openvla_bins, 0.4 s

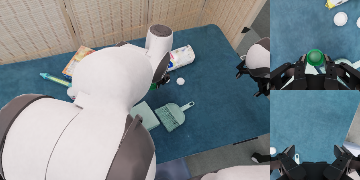R 439 -18 739, 0 49 87, 51 75 -42, 85. L 78 -21 856, 0 49 87, 100 2 -1, 35. Camera 840, 0 -49 -87

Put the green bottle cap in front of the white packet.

128 128 128 128 128 128 255 173 115 135 128 130 132 38
